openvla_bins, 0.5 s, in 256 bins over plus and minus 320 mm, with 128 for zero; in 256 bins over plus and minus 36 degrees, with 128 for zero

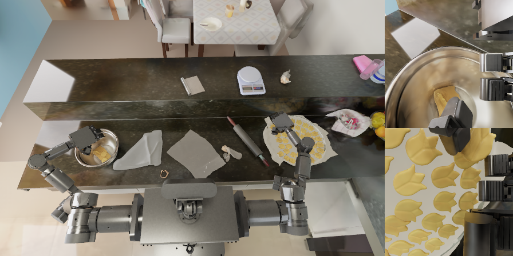R 584 -16 1418, 20 35 92, -15 93 -32, 26, tips -59 -73 131, -66 -110 132, -38 -116 123, -6 -90 63. L -579 81 1174, -38 40 83, 35 -77 53, 23, tips -57 91 119, -58 117 115, -35 143 124, -11 105 33. Camera 1257, 2 -51 -86

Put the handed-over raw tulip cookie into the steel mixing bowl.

115 125 116 128 120 123 51 128 128 128 128 128 128 128 128 128 128 128 128 152 123 126 140 141 139 48 128 128 128 128 128 128 128 128 128 128 128 128
